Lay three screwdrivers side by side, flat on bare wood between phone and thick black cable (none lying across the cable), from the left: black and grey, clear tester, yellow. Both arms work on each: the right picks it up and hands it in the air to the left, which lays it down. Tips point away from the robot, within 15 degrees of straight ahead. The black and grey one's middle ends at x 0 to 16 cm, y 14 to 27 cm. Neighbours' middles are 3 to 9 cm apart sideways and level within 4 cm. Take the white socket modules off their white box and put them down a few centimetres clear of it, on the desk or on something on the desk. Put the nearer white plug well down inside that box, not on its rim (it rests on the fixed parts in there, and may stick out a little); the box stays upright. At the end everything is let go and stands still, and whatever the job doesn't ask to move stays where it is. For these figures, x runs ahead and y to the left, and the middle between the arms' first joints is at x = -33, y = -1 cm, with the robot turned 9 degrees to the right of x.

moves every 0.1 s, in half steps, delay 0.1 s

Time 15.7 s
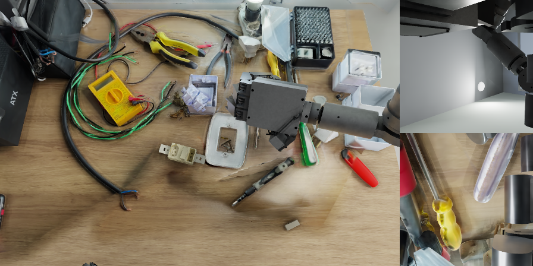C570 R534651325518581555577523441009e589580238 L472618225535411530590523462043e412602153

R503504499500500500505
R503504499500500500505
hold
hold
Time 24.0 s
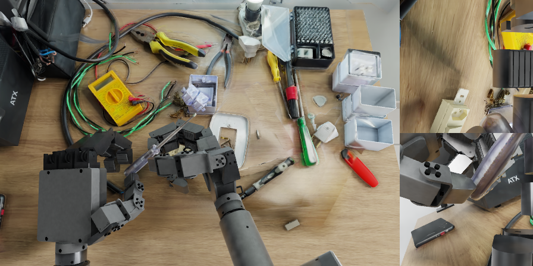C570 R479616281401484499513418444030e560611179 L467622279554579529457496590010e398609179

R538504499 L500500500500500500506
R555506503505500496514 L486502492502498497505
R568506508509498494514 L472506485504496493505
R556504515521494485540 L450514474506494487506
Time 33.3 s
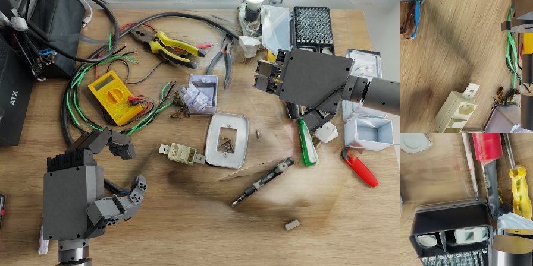C570 R552638325530589534565508424082e608586228 L467625279564573526454509588036e407606170

R527498502502494489522
R527498502502494489521
R527498502499494490509
R528498503501494491500
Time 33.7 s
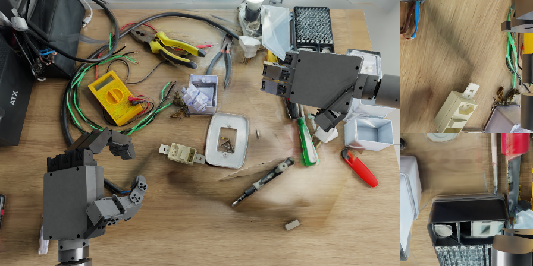C570 R558638325535586537569503427104e610583230 L467625279564573526454509588036e407606170

R524496503501496491500
R522502506
R523506512
R514504508
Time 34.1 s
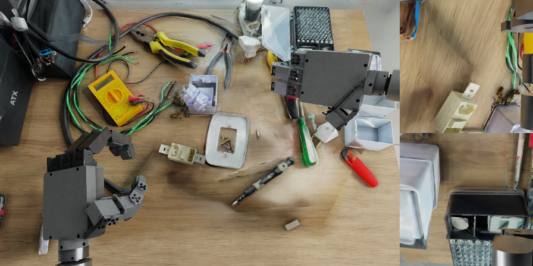C570 R564638327539584538571499429105e611580232 L467625279564573526454509588036e407606170

R504512505
R501522505
R501520503
R499514502
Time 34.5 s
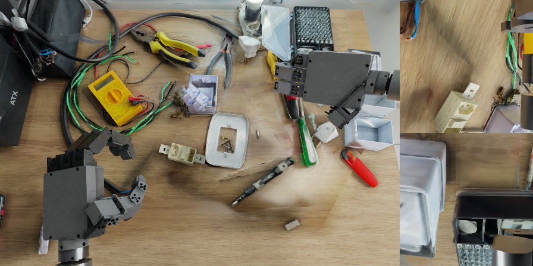C570 R566641328539584538571499429105e609579233 L467625279564573526454509588036e407606170

R497512501
R497508498
R489504498
R482504499
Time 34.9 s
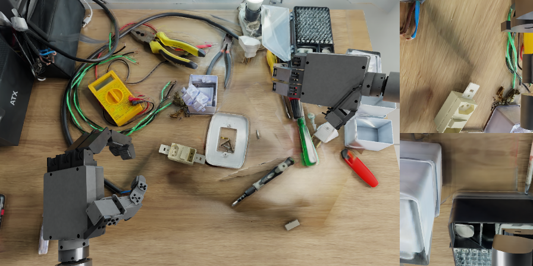C570 R565642329539584538571500429105e608579234 L467625279564573526454509588036e407606170

R478502498
R474500496
R481500496
R480502498
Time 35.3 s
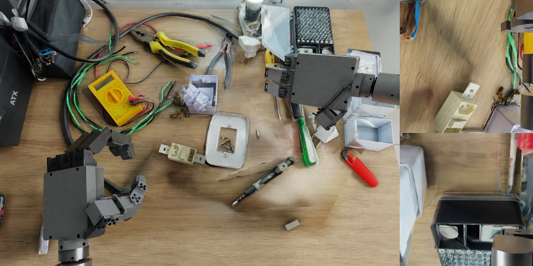C570 R560642328538584538570500429104e607581233 L467625279564573526454509588036e407606170

R476502497
R486490496501500503500
R497478493
R501474491500502504500
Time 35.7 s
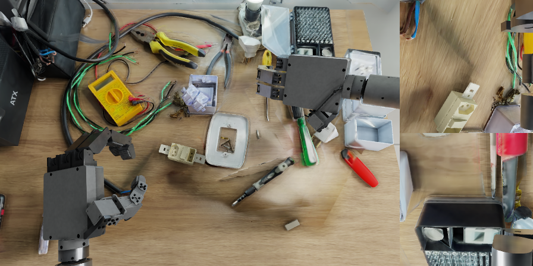C570 R556642327538585538571501429105e607582232 L467625279564573526454509588036e407606170

R502484497
R495488497499504506491
R484482495498508511491
R486484496501506510500
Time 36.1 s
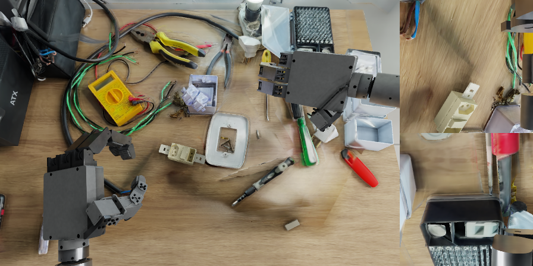C570 R555637326535587536568503427097e609583230 L467625279564573526454509588036e407606170

R484498500500506512486
R477506500498508515485
R478506498498506511506
R478508498498506511487
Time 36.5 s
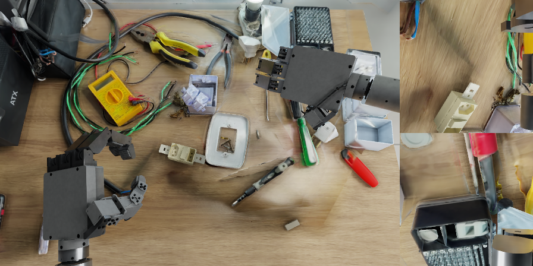C570 R551637326529589534564509424078e608586228 L467625279564573526454509588036e407606170

R476508502499508513485
R477506500499508513500
R479506499498506511488
R481508500499506509487
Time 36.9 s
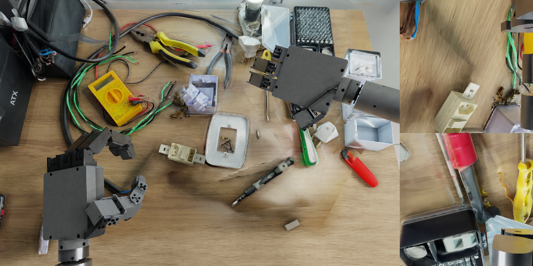C570 R547638326522592532559514420055e605589226 L467625279564573526454509588036e407606170

R481508500499506509500
R486506501499504509500
R487506502500504507487
R486506501499504506487
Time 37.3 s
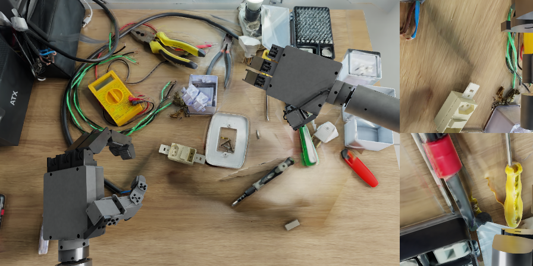C570 R543639326518593532554517418040e602592225 L467625279564573526454509588036e407606170

R486504501499502506505
R490504501500502504500
R490504501500504504500
R490504501500502504500
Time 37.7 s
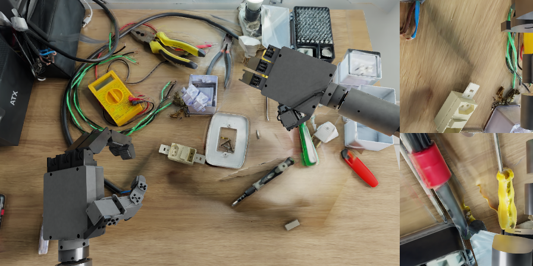C570 R541641326515594530552519417033e599593225 L467625279564573526454509588036e407606170

R494502499
R496502500499502502496
R496504502
R496504502
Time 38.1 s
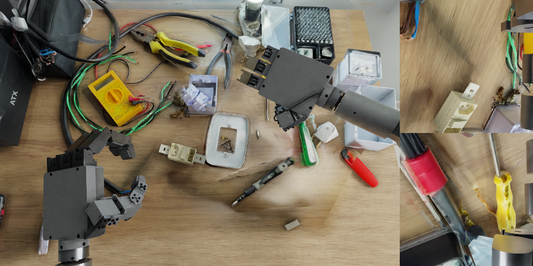C570 R539642326513595530550520416030e598594224 L467625279564573526454509588036e407606170

R495504501
R495504501
R497504501
R497504501
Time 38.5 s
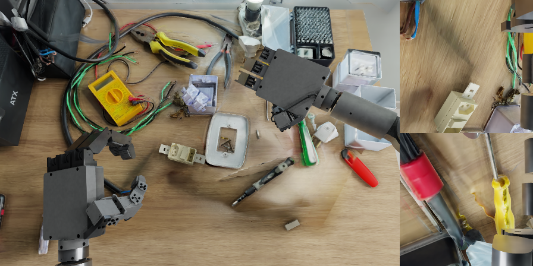C570 R539643326513595530550519416028e596594225 L467625279564573526454509588036e407606170

R497504501
R496502502
R496502502
R497504501
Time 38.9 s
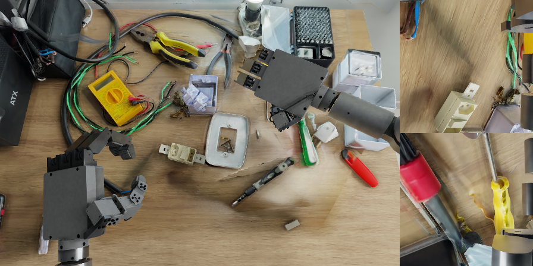C570 R538644327513595530550519416028e595594225 L467625279564573526454509588036e407606170

R497504501
R497502501
R497502501
R496504502
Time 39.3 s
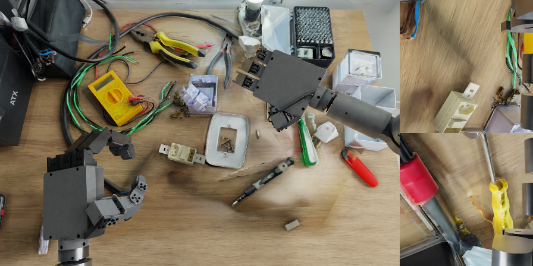C570 R537644327513595530550519416028e594593226 L467625279564573526454509588036e407606170

hold
hold
hold
hold
